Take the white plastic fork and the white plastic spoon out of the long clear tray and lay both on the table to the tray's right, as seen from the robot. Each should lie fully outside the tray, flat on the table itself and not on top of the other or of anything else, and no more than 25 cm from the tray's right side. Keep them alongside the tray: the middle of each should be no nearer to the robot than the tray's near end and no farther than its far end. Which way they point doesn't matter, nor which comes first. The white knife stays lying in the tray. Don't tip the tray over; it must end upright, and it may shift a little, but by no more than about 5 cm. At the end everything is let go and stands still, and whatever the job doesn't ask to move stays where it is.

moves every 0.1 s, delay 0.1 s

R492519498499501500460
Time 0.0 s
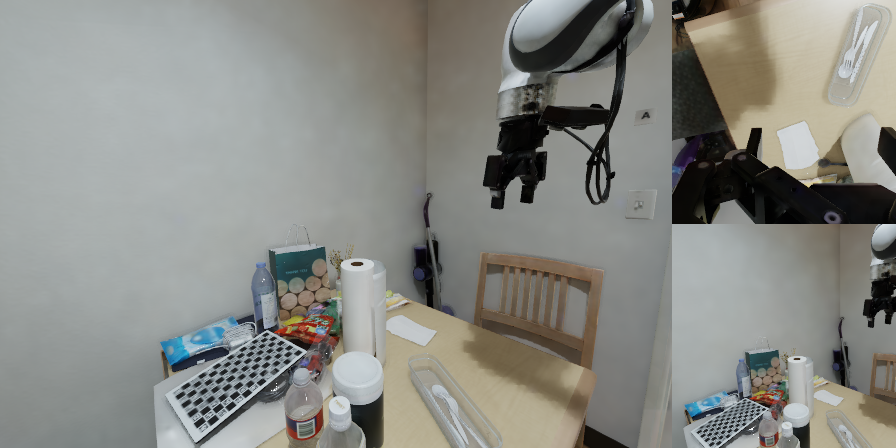C509 R588519382503599512408507462087e622442261

R484538496499503500460
R473562494498506501464
R465577493497508501474
R461585492496510502484
R460586492496511502494
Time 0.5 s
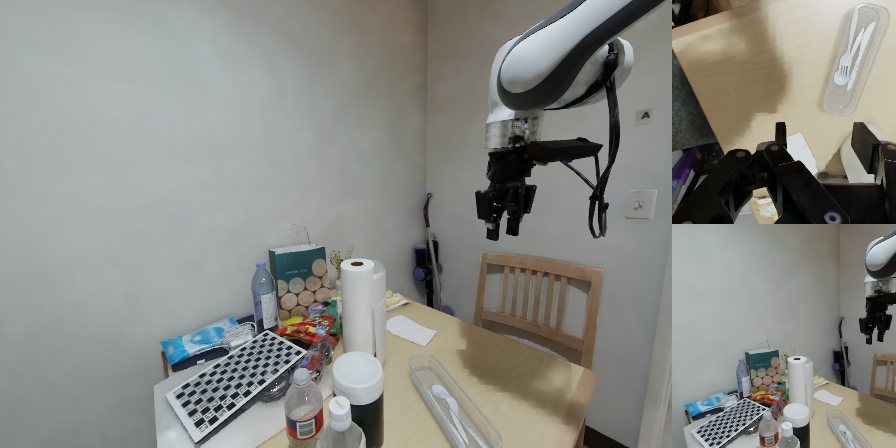C509 R581539380503600509406506466047e619443266

R460586493496512503500
R461585493496513503500
R462585493496513502500
R463585494496512502500
R465586495496511502500
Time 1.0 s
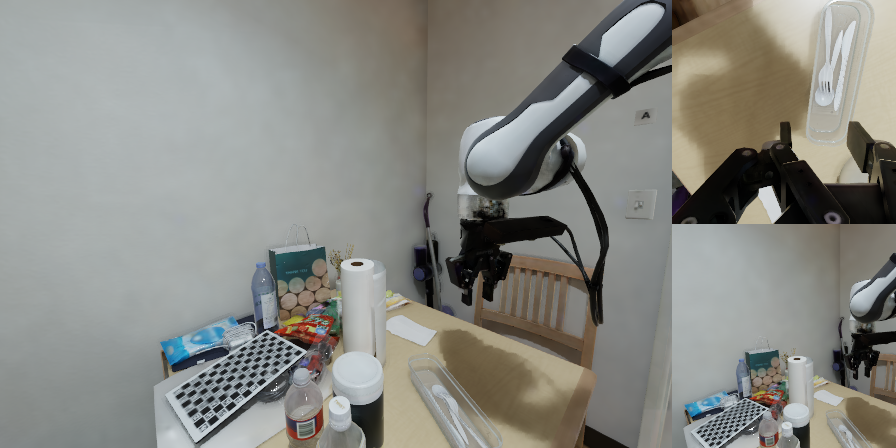C509 R567571376502600503402503479047e608446281

R467588496496511502500
R473584499498508501500
R478581501499506501500
R484566504499504501500
R488553506499503501500
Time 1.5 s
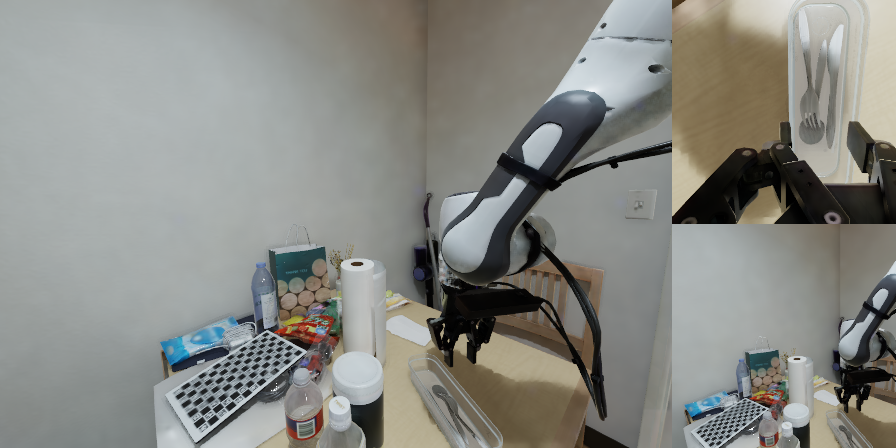C509 R559602373501600500401501486047e596454298

R491531508
R492514509
R492503508
R493498507
R494497505
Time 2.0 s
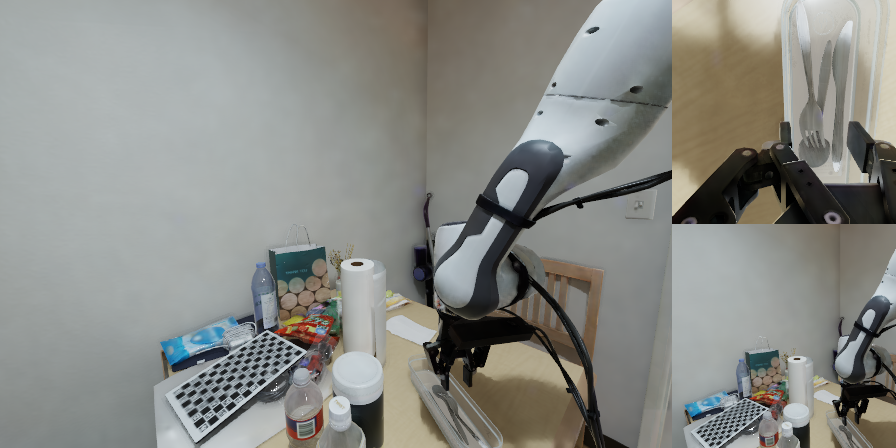C509 R558611374502600499401502487047e591460305

R495498504
R496499502
R498500501
R499500501
hold
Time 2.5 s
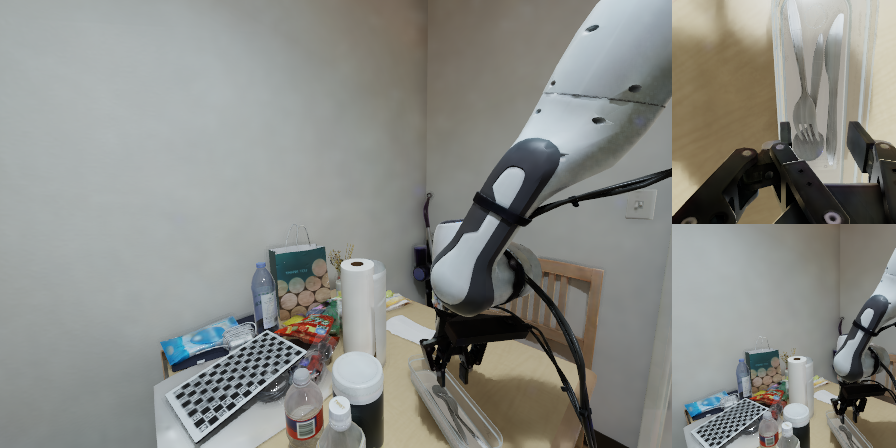C509 R557610375500600500401500488047e591460305

hold
hold
hold
hold
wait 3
R500506500500499500480
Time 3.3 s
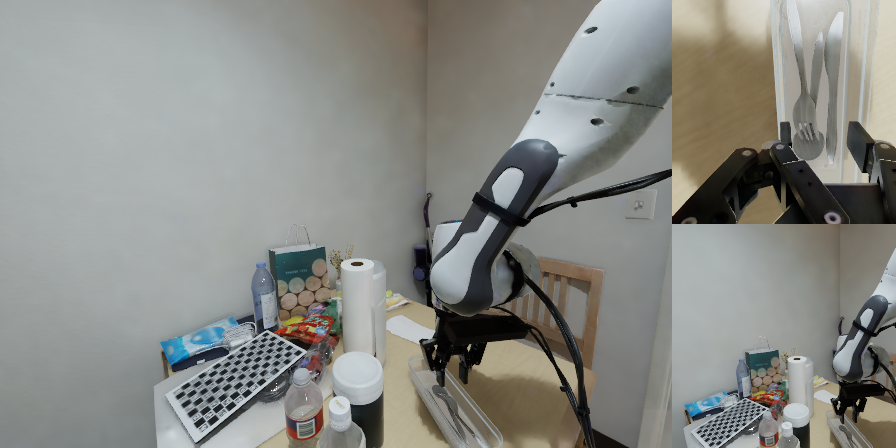C509 R557610375500600499401500489047e591460305

R498511501500499500480
R498520504500499500484
R497526507501499500493
R497529510
R497530511
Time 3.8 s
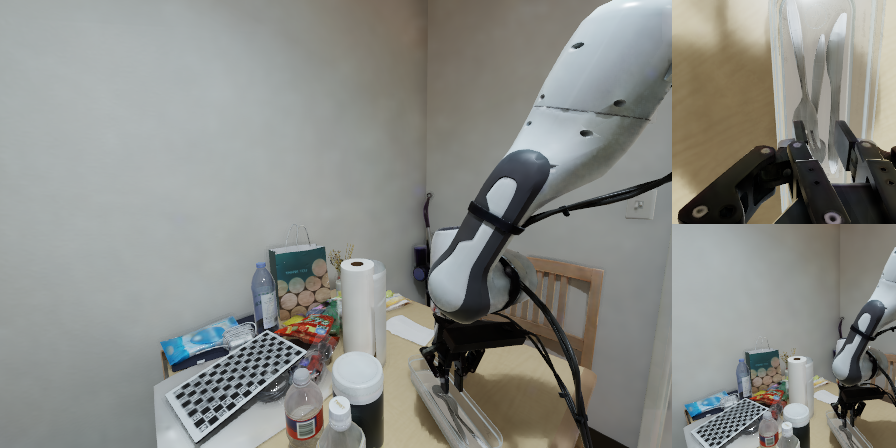C509 R557616375501600498401501489027e589463308

R498525509
R498521507
R498514506
R498510505
R498505505
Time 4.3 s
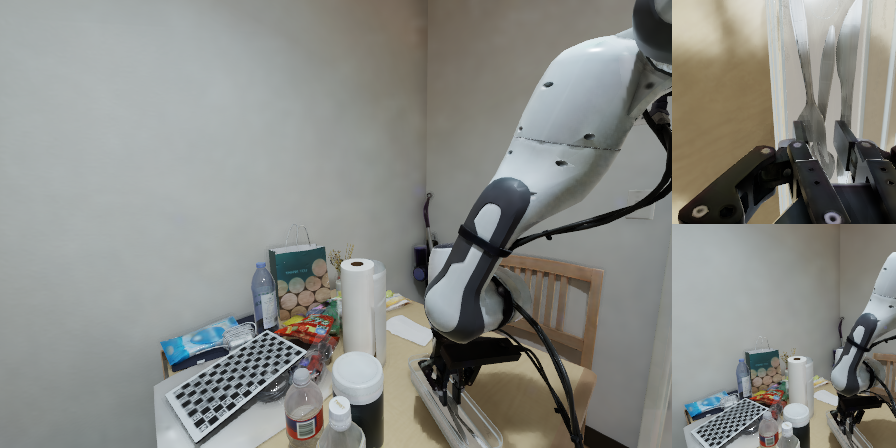C509 R556623376502600498401501489027e586468313

R498503504
R499501504
R499500503
R499500503
R499500503
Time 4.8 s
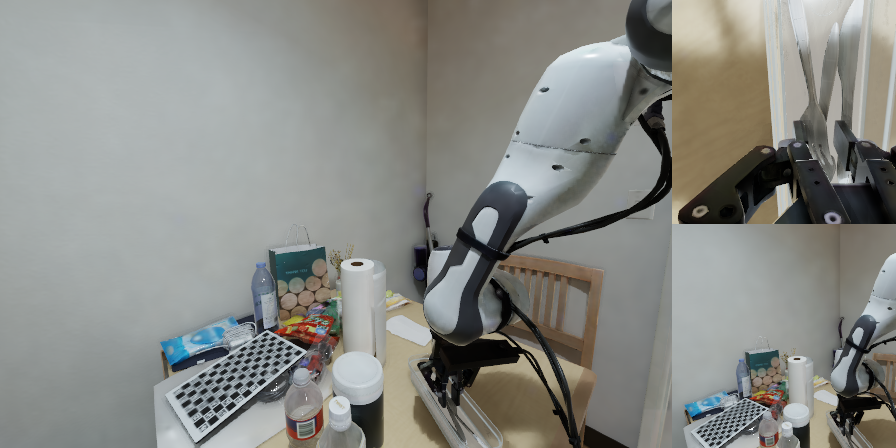C509 R556624377501600498401501488027e586469314

R500501502
hold
hold
hold
hold
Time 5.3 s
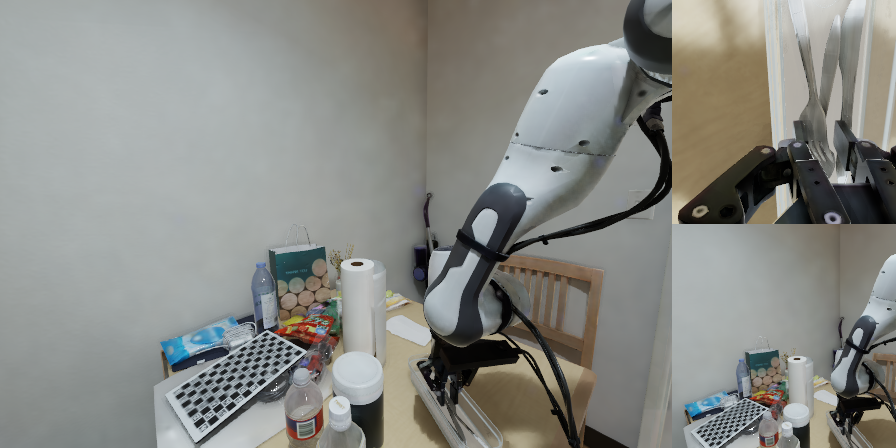C509 R556624378501600500401501488027e586469314

hold
R501499498
R501499498
hold
hold
hold
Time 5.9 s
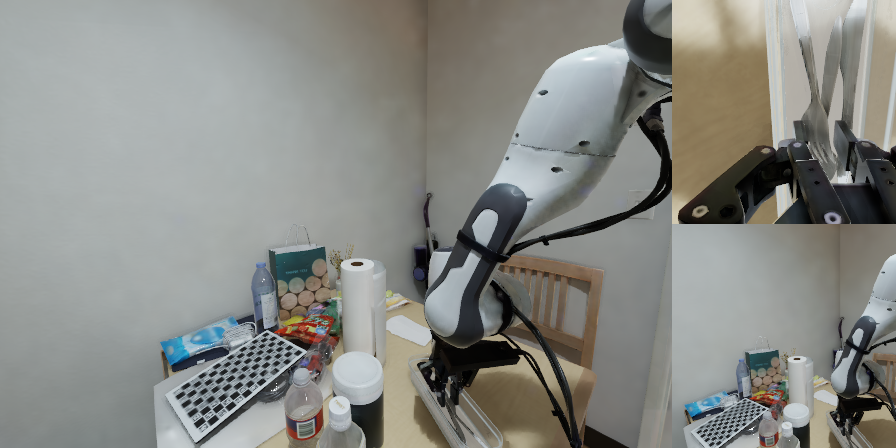C509 R556624377501600500401501488027e586469314

hold
hold
R500498500500500500472
R500498500500500500472
R500498500500500500476
R500499499499500500483
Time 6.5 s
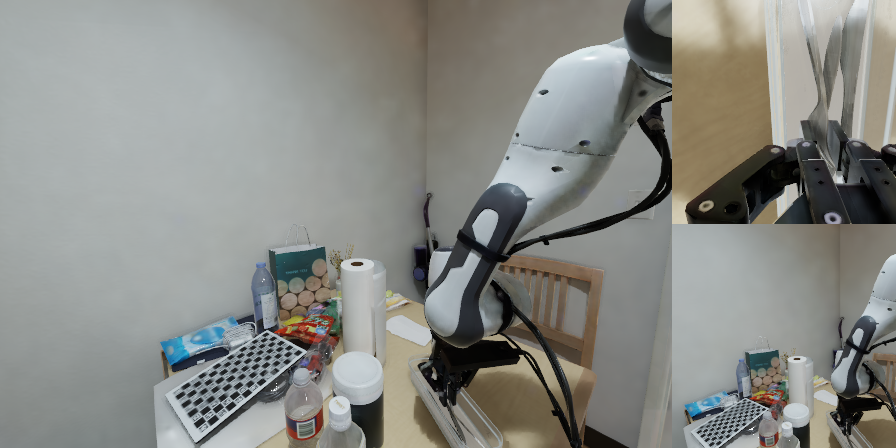C509 R556624378500600500401500488004e586469314

R501500499499500500495
R500500499499500500495
R500499499499500500495
R500499499
hold
R500487500
R500474500
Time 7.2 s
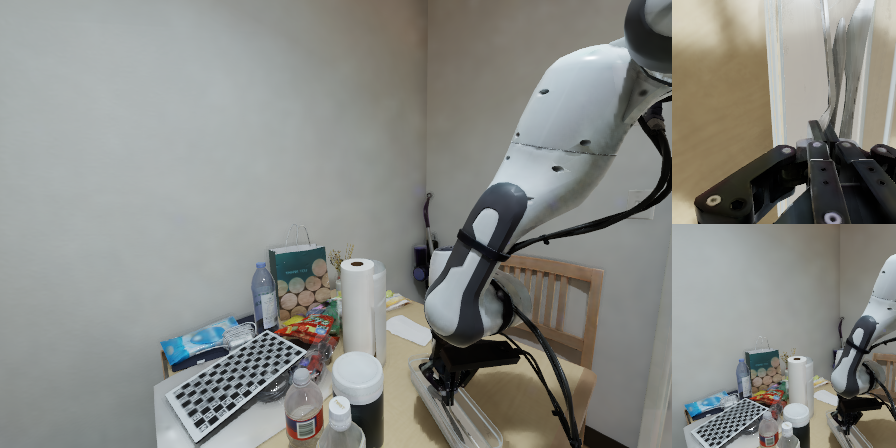C509 R556624377500600500401500488004e587468313

R507454504
R514437509
R538444520
R559457530
R575477537
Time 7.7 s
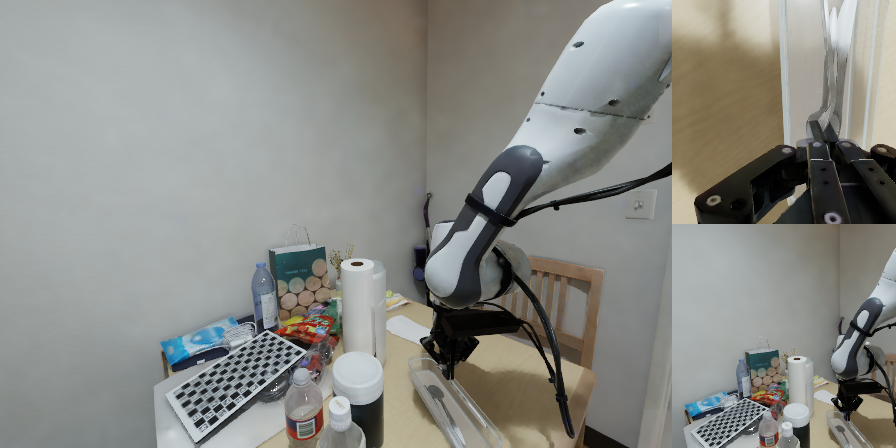C509 R561607383499600499401499488004e593462309

R581493541
R576508542
R569517544
R547537537
R528554529
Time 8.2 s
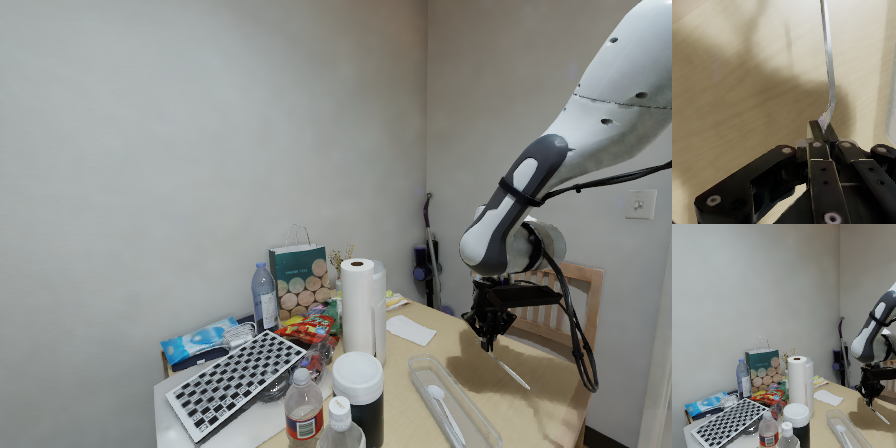C509 R591606396499600500401499488004e602462312

R510560520
R499559516
R495546515
R496533515
R498520515
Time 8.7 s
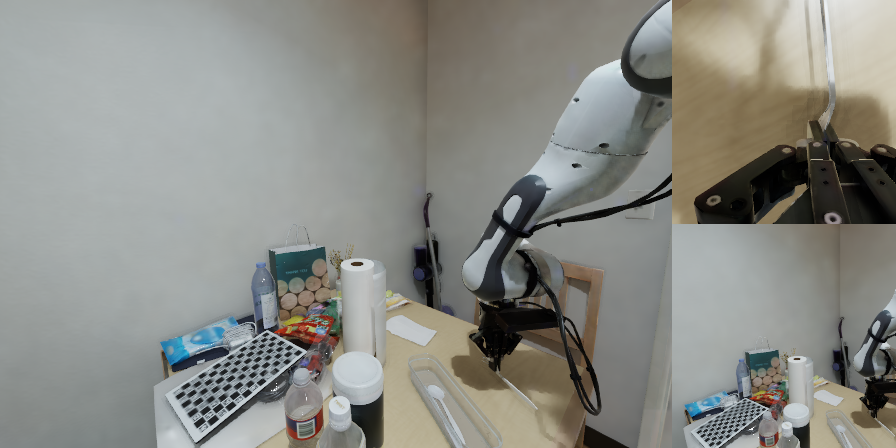C509 R594623397500600497401500488004e602470322

R499511514
R499507513
R499506512
R499506511
R500506510
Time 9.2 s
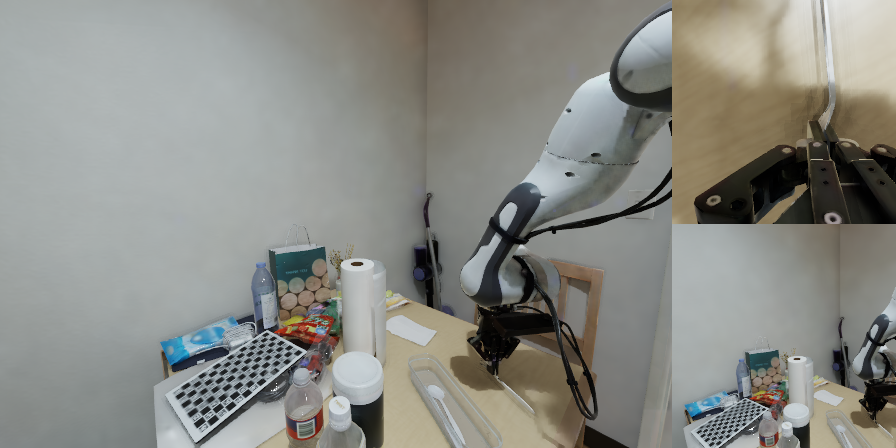C509 R594624399500600498401500488004e602473324

R500506509
R500506506
R500504504
R500502502
hold
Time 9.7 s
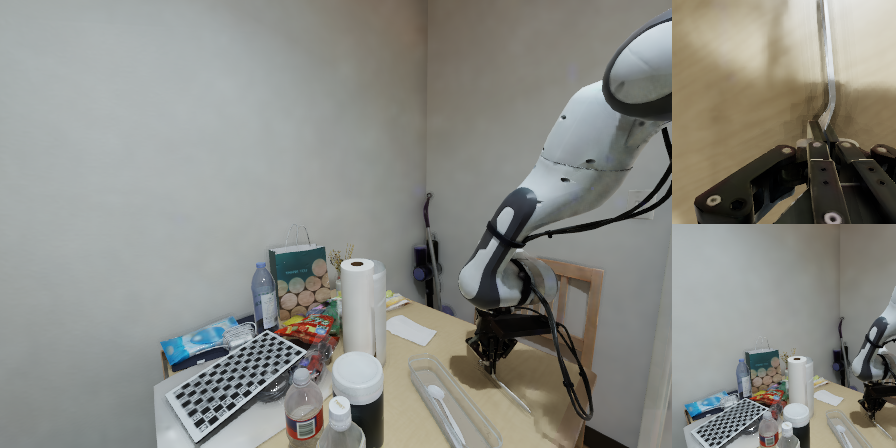C509 R594626401500600499401500488004e601475325

hold
R500498499
R500498498
R500498498
R500498498
R500498498
R500498498
R500498498
R500498498500500500525
R500498498500500500525
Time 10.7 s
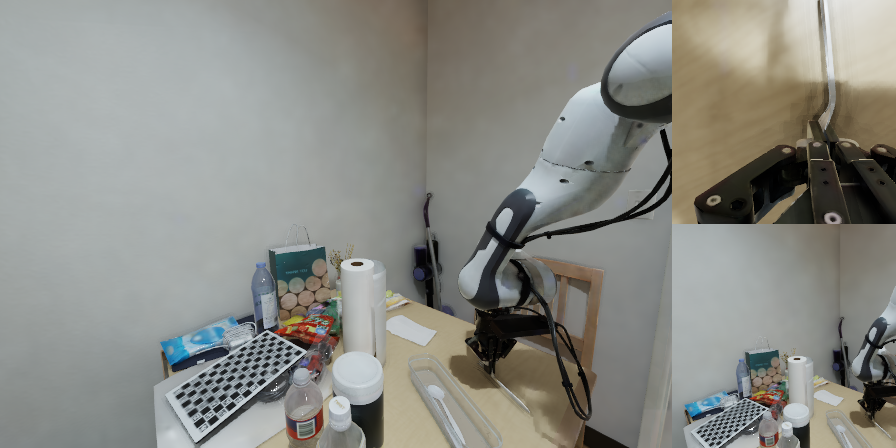C509 R594626401500600499401500488006e601475325

R496495499500500500523
R491492499500500500514
R484490498
R479490496
R478496494
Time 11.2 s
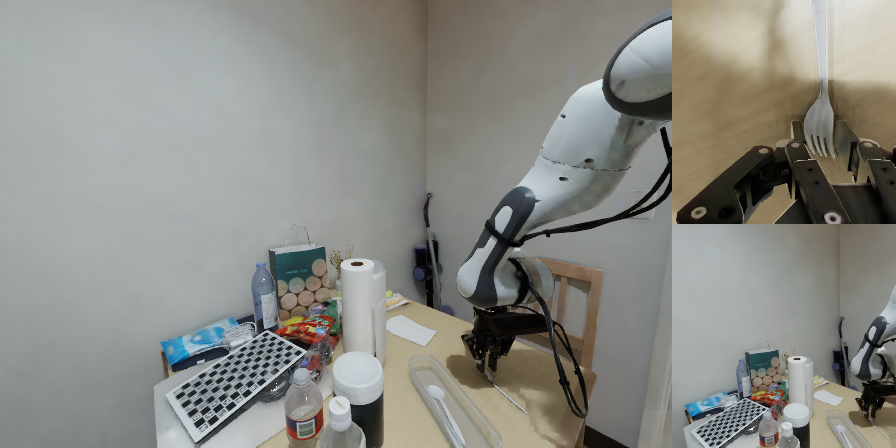C509 R591624402499600500401499486030e601474325

R478501492
R483505492499503499500
R488506493499503499500
R487491488499503498500
R484476483499504498500
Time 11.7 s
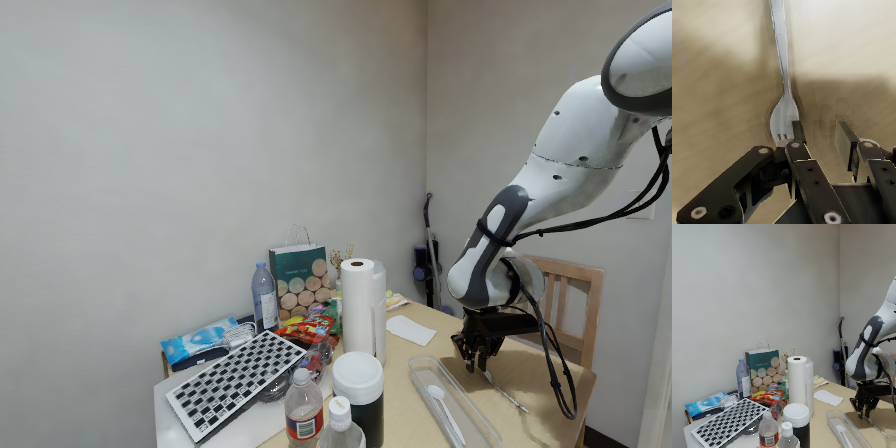C509 R584624401499600500401499486030e598472322

R476459473499504498500
R471444464499504498500
R462451453499504498500
R456464445499504497500
R455483443498504497500
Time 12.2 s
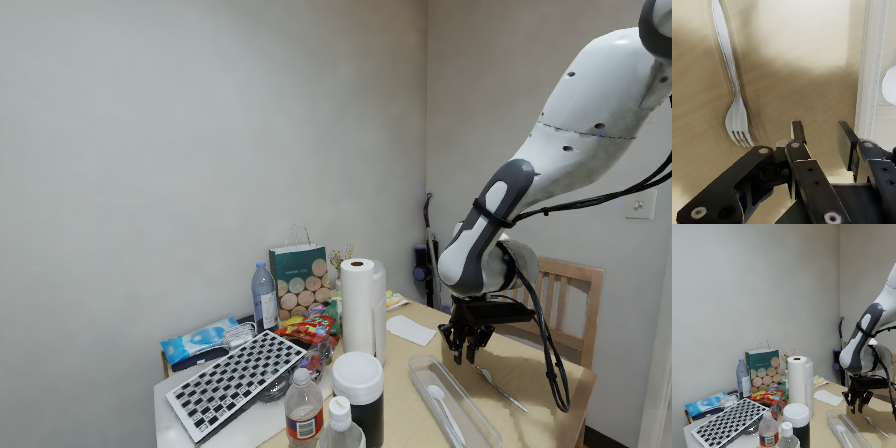C509 R569610392497600501401497488030e595465313

R457496445498504496500
R467502456499504496500
R475503467500503497500
R489502482501503497500
R499500492502502497500
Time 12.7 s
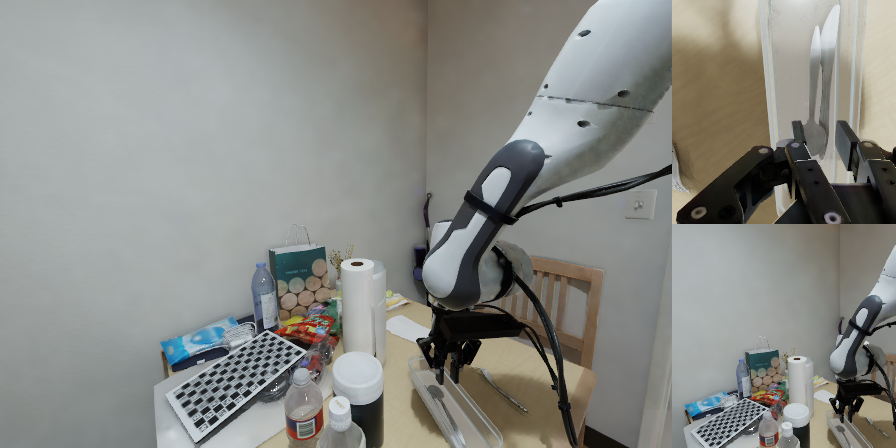C509 R553610375498600498401498490030e590461306

R504498498502502497500
R505497500502502497500
R505497500502502497500
R505498500501502497500
R504498499
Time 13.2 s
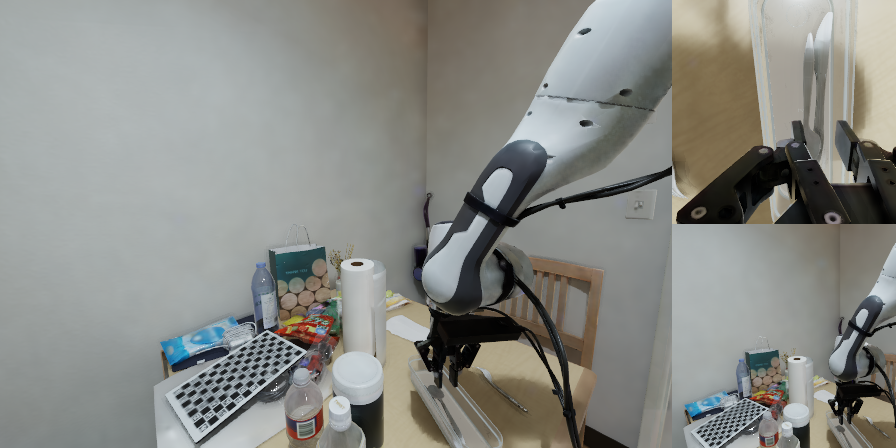C509 R554610375499600499400499491030e589460305

R503499499
hold
hold
hold
hold
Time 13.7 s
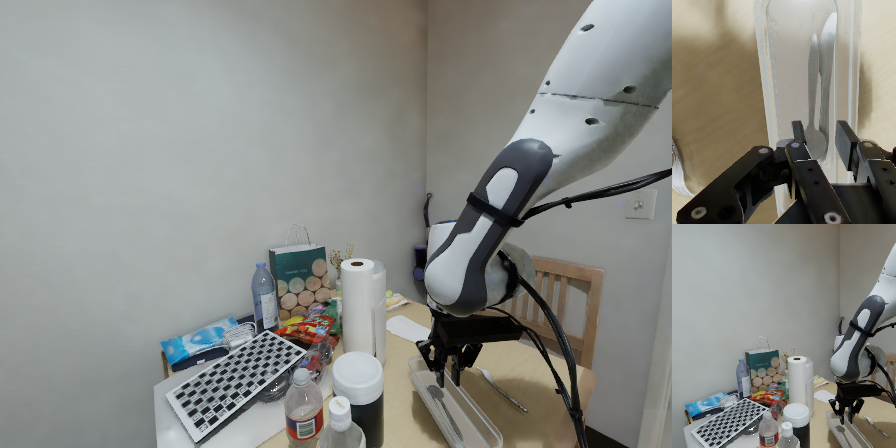C509 R554610375501600499400501492030e589460304

hold
R498509500500498500490
R497519500500497500490
R496528501500498500493
R496535503
R495538504
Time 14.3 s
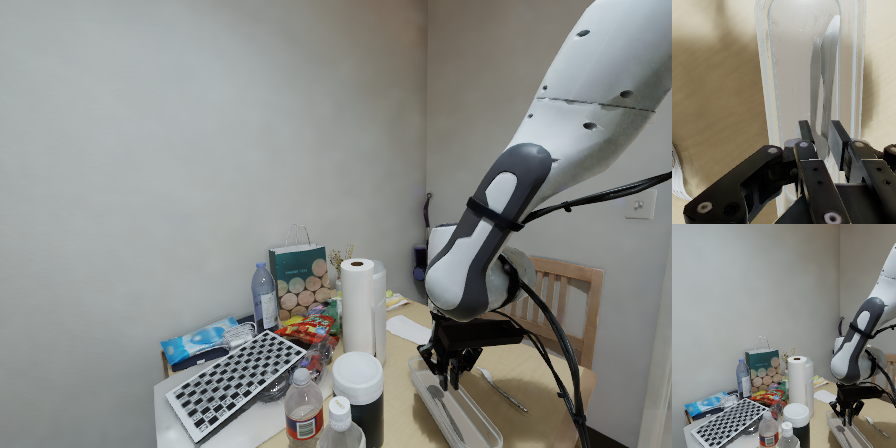C509 R555613374502600499400502492019e588462306

R494537505
R493532507
R492528508
R492522509
R492519509
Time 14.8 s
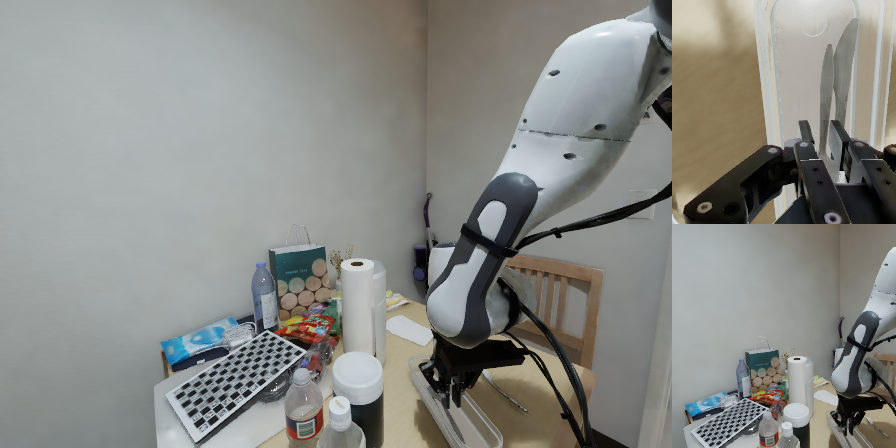C509 R556622373503600500400503491019e585466309

R492515508
R492512507
R492510507500499503500
R492510507500499503500
R493510507
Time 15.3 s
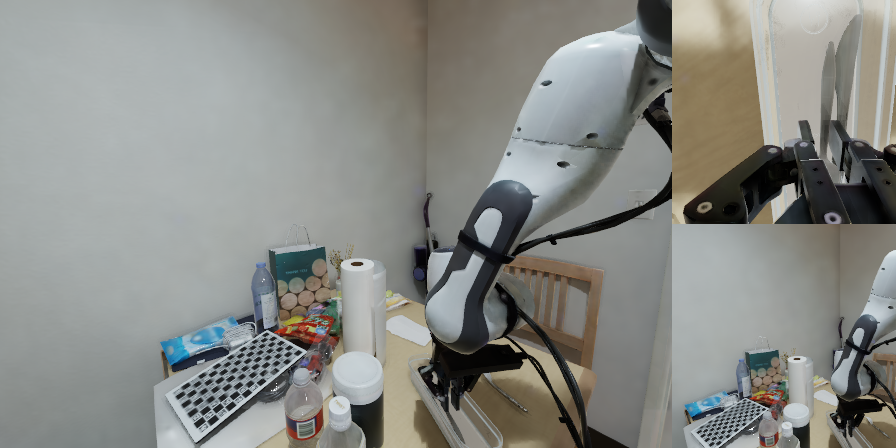C509 R555623373503600500400503491019e584468311

R494510506
R495509506
R497507505
R497504503
R498501501
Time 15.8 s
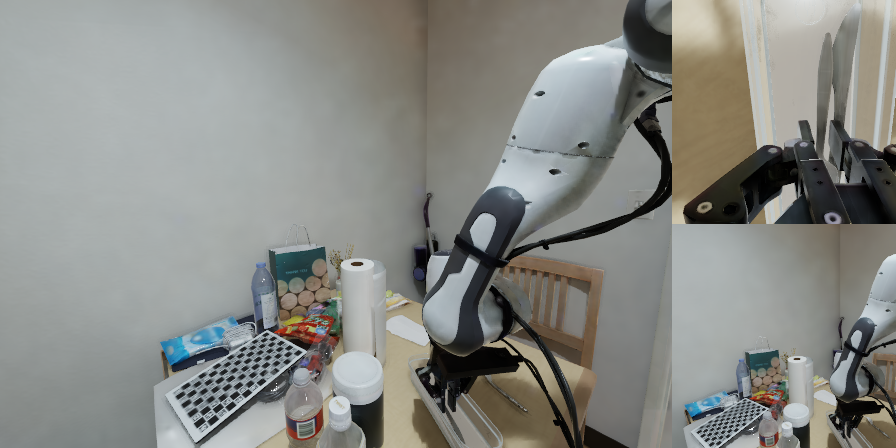C509 R554626375501600500400501490019e584470313

hold
R500499498
R500499498
R501499498
R501499498
R501499498
R501499498
R501499498
R501499498
R501499498500500500480
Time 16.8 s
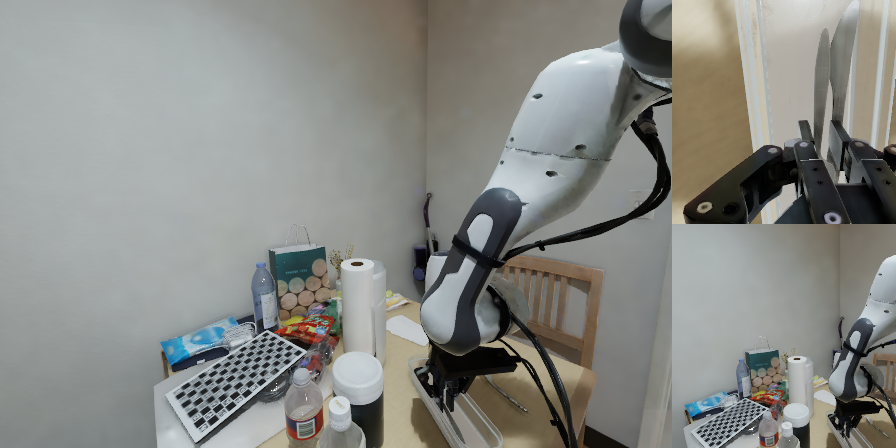C509 R553626375500600500401500490019e584470313

R501499498500500500480
R501499499500500500484
R501499499500500500488
R501499499500500500488
R501499499500500500488
R501499499
R501499499
R501499499
R501499499
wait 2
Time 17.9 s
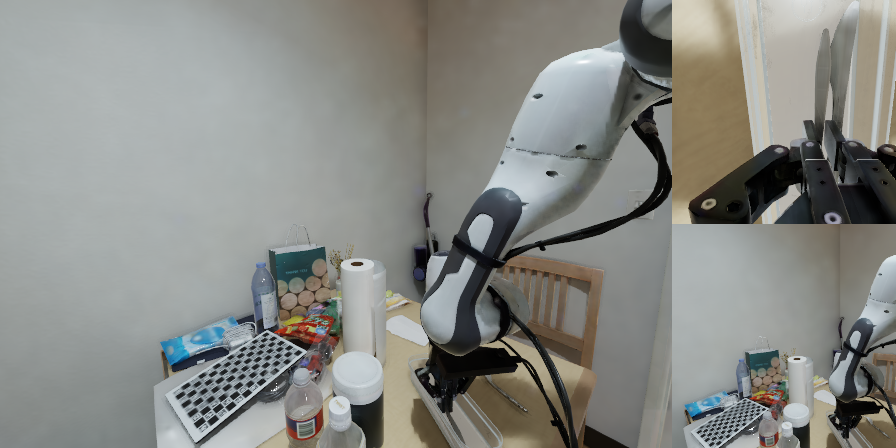C509 R553626375500600500401500490012e584470313

hold
R500487500
R500475501
R504454502
R509436501
R534439503
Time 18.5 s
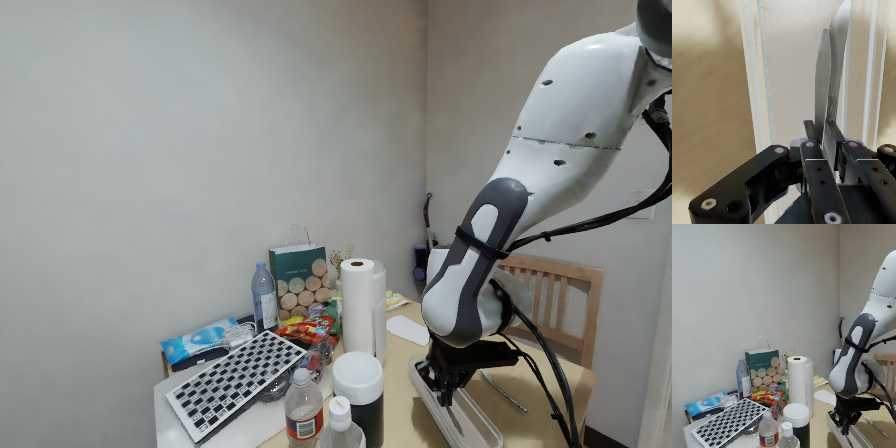C509 R554618376499600501400499490012e587466310

R556448504499498498490
R571480505499498498490
R576507505498498498490
R555534503498498498490
R531551504
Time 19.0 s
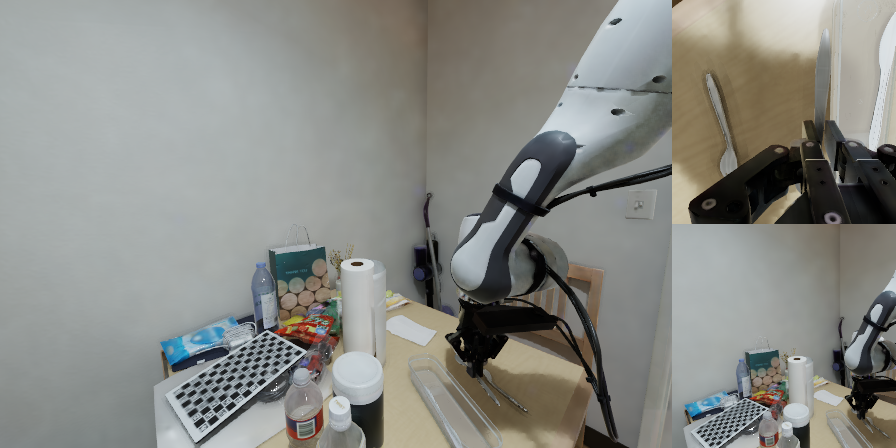C509 R576609378500600499401500489012e596459306

R509555505
R497554506
R493543508
R493531512
R494519515
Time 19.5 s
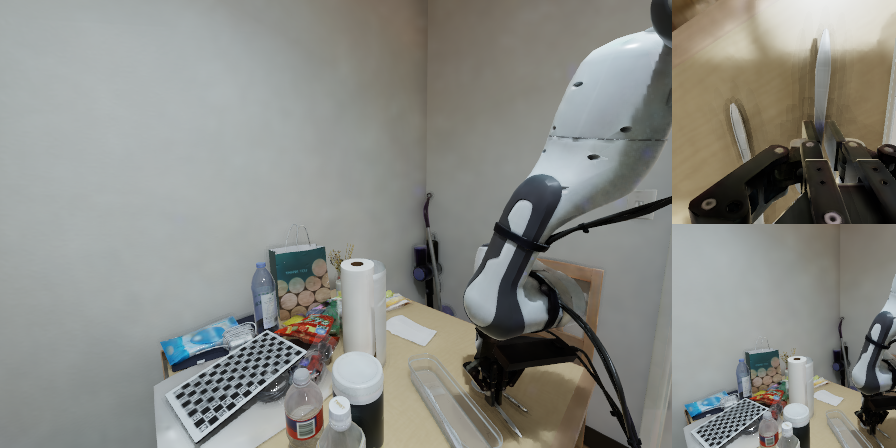C509 R580625375501600499401501488012e594465314

R495511515
R496506514
R496505513
R496505511
R496506509
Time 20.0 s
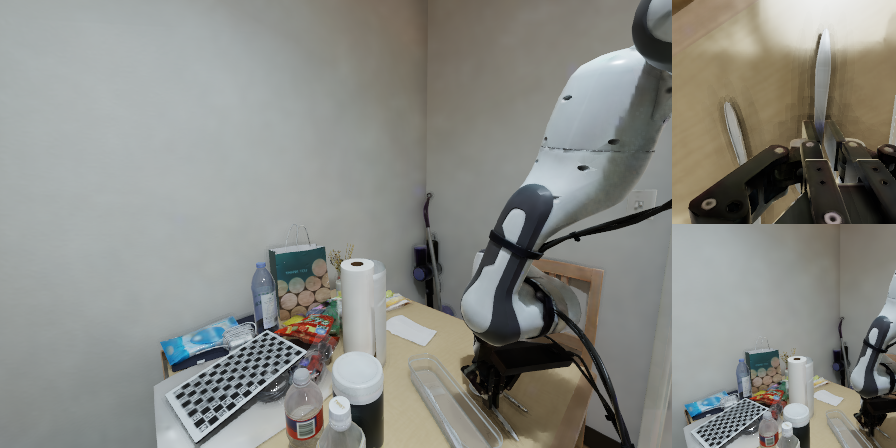C509 R579626377501600499401501488012e594467316

R498506506
R499504503
R499502501
hold
R500498499
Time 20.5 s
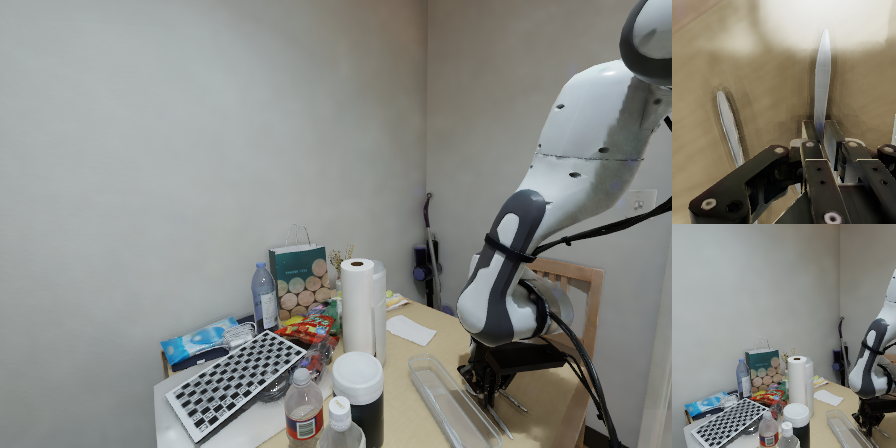C509 R578628379500600499401500488012e594469318

R500498499
R500498499
R500498499
R500498499
R500498499
R500498499
R500498499
R501498499500500500516
R500497499500500500516
R500485500500500500515
R500472500500500500507
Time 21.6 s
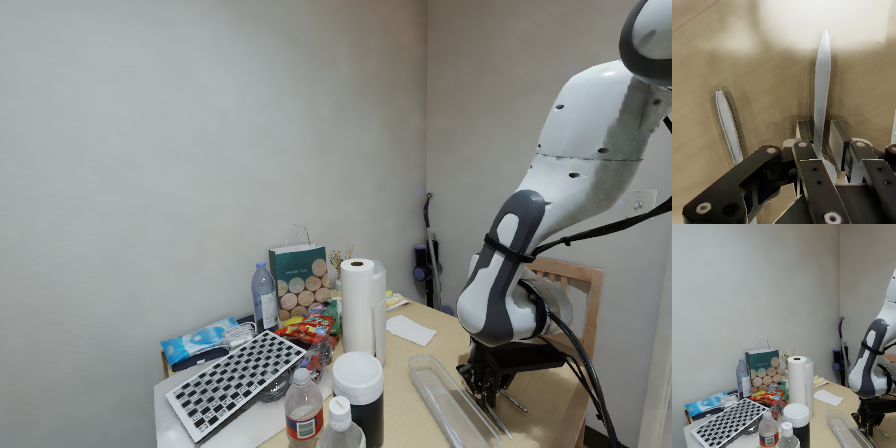C509 R578628379500600500401500488028e594468316

R499453506
R500438510
R500432519
R500432526
R500443529
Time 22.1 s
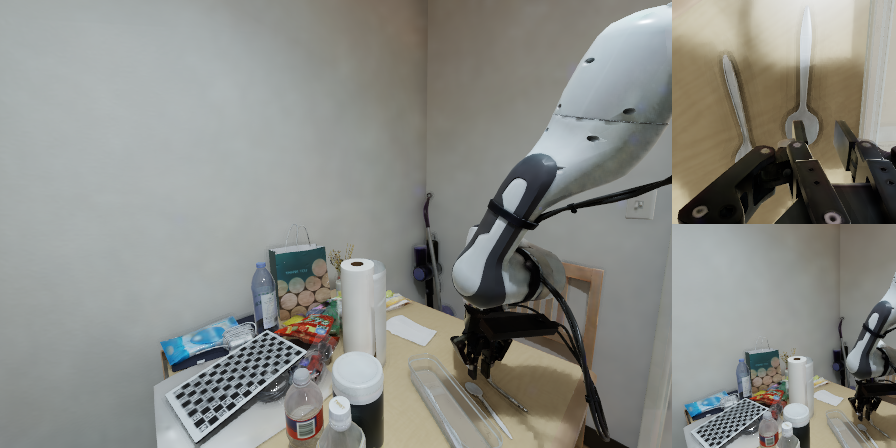C509 R576609386498600500401498488028e597461310

R501455528499500497500
R502475519499500496500
R504490510499500496500
R505500503499501496500
R506503500499501496500
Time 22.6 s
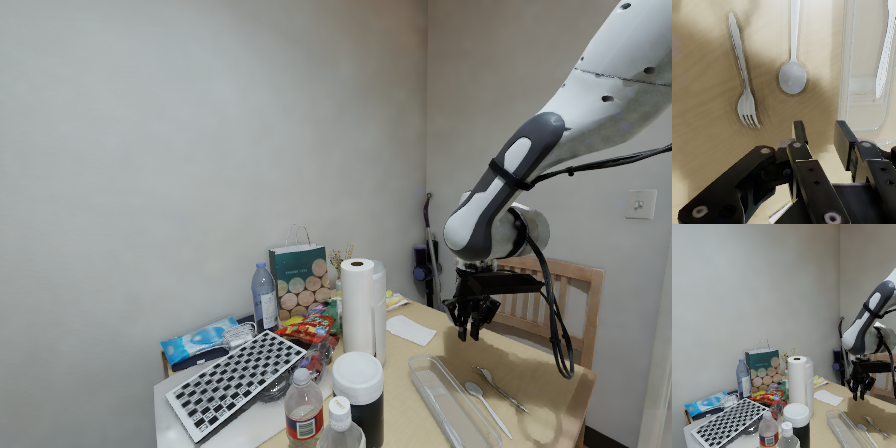C509 R575596393497600501401497487028e600457305

R506503500499501496500
R506503500499501496500
R505503500499501496500
R502502501499501497500
R500502502
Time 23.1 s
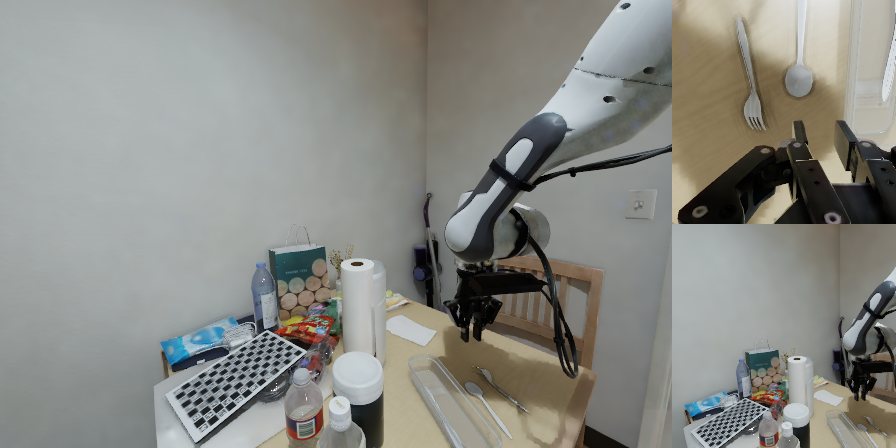C509 R576597392500600500401500488028e599457305

R499502503
R500502503
R500501502
hold
hold
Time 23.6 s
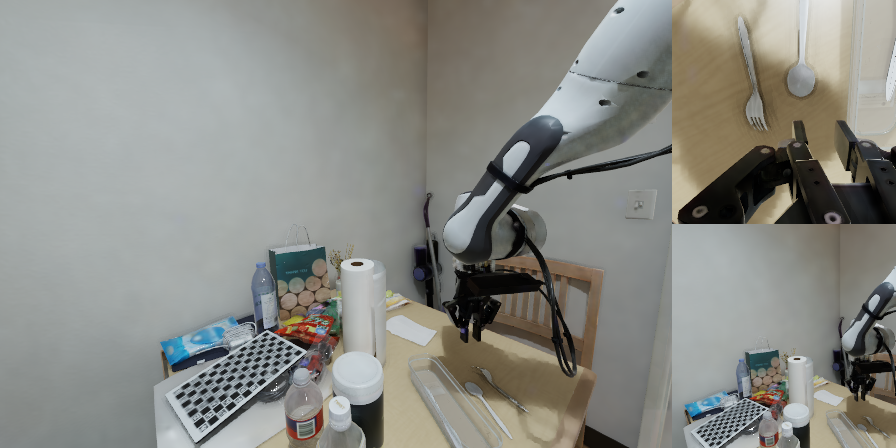C509 R576597393501600499401501488028e599457306

hold
hold
hold
hold
hold
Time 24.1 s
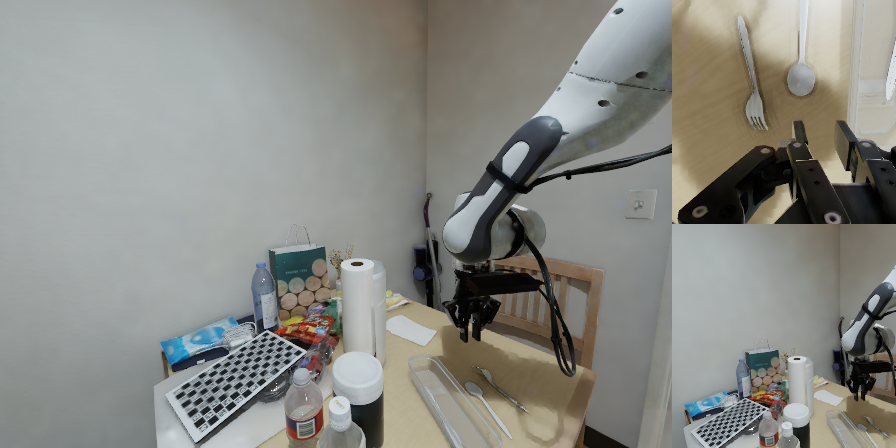C509 R576597393501600499401501488028e599458306

hold
hold
hold
hold
hold
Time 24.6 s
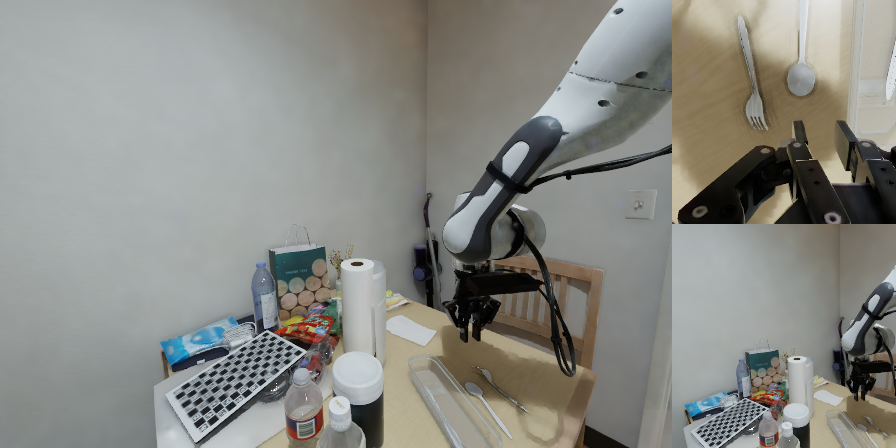C509 R576597393501600499401501488028e599458306

hold
hold
hold
hold
hold
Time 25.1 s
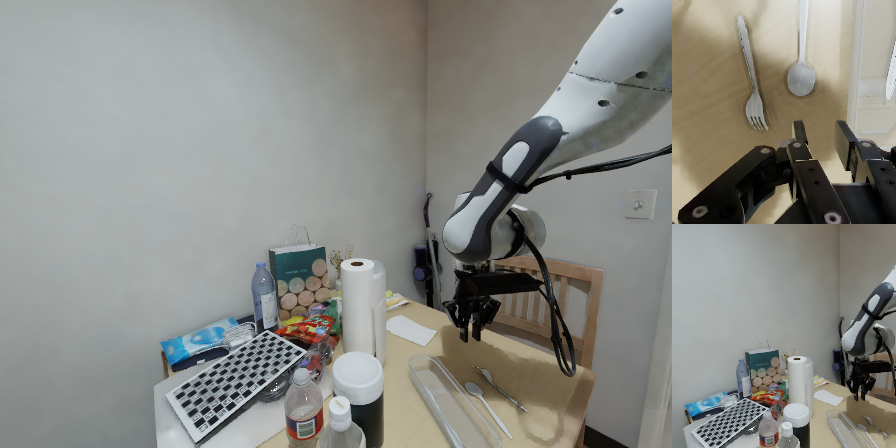C509 R576597393501600499401501488028e599458306

done
